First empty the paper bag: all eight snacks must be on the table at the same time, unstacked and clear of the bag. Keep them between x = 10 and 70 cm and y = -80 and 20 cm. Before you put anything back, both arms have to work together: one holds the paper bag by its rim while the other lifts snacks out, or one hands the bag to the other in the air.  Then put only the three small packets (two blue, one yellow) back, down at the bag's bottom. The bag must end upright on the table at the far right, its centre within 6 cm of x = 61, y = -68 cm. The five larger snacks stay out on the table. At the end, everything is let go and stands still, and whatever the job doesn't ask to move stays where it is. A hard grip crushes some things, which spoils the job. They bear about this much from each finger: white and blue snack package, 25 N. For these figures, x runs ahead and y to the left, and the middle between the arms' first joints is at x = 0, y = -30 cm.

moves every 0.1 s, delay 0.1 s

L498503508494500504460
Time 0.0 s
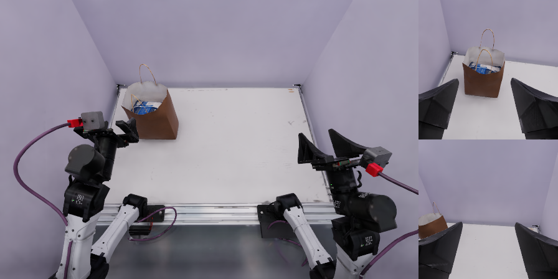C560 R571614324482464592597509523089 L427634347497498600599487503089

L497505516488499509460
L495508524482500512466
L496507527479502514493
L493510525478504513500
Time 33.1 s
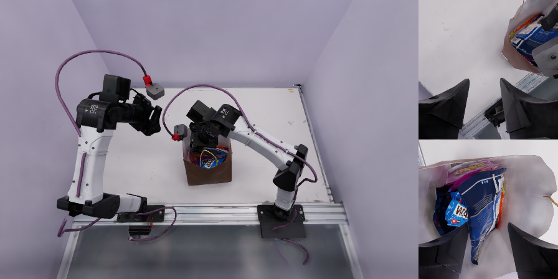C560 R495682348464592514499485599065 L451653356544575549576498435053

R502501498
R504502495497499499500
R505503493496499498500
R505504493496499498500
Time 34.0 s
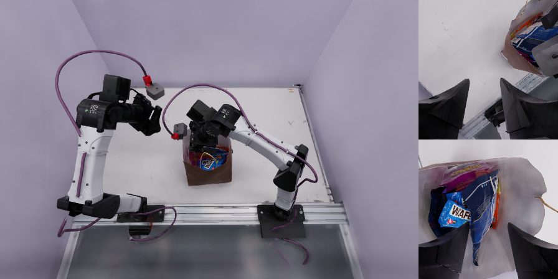C560 R494682349464592516499483599064 L451653356544575549576498435053

R501502498
hold
R498500501
R498500502
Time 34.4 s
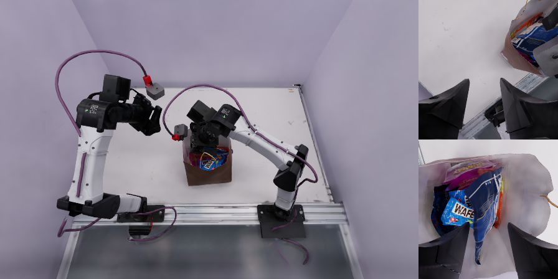C560 R495682348465593514499485599064 L451653356544575549576498435053

R498500502
R498500502
R499500502
R498500502
R498500502
R498500502
R499501501
R499502501
R499503501
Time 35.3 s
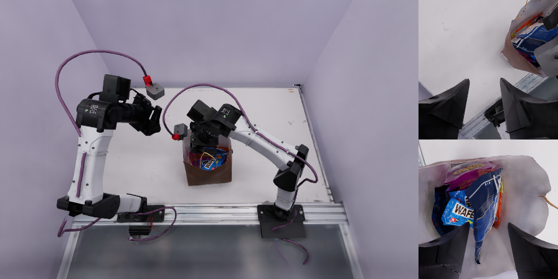C560 R495681348464592514499485599064 L451653356544575549576498435053

R499503501
R498509505504502504494
R498514509508504508494
R499514509508504509495
R497503510510505513490
R492492512512505516492
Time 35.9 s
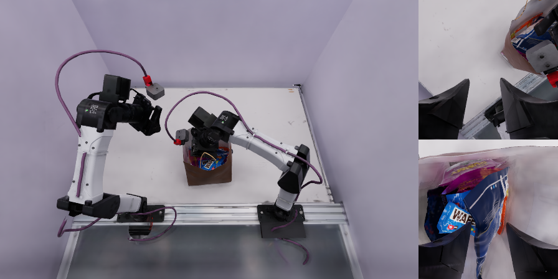C560 R495689347464592514499485599057 L451653356544575549576498435053

R493494512511506516493
R495494510508506512500
R495495510507506512500
R496497510506506511500
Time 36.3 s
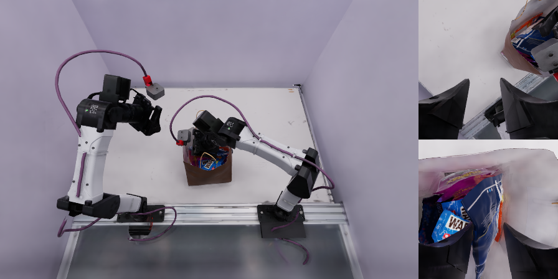C560 R494690349455587520502478598049 L451653356544575549576498435053

R498499508506507512500
R498498508506507512500
R498494507506506511500
R498491506505505509500
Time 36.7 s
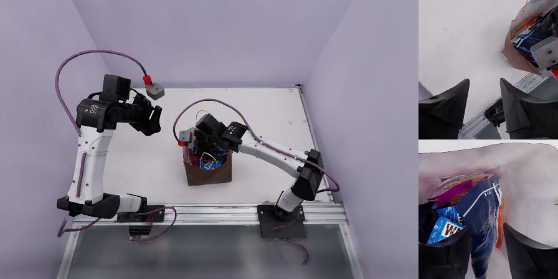C560 R493693350450583524505476597049 L451653356544575549576498435053

R498489506504505507492
R500490505503505505492
R502492504502504504484
R502492504503504504484
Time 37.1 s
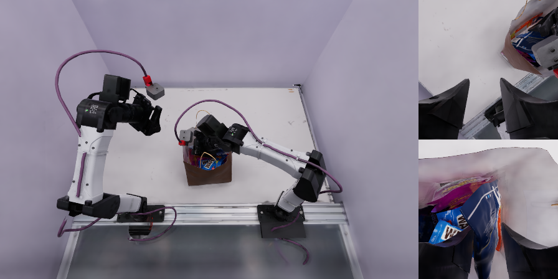C560 R492693350447581526508475596041 L451653356544575549576498435053

R502493504503503503484
R501495505503502502484
R500496505502502501484
R500497505502501500484
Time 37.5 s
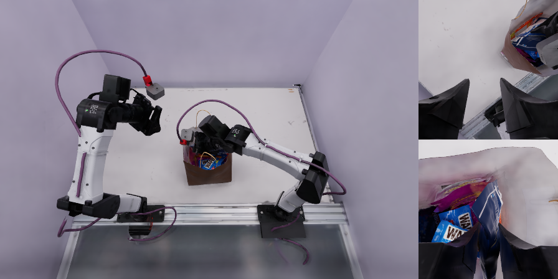C560 R492692350445579527510475596028 L451653356544575549576498435053

R500497505502501500484
R500497504502501500492
R500498504501500500492
R500498503501500500492
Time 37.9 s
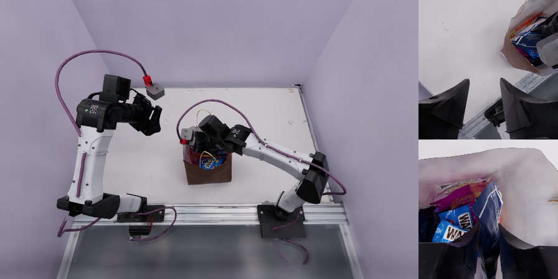C560 R493691350445579528511474596027 L451653356544575549576498435053

R500498502
hold
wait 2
R501490497497498499490
R503481494494497498490
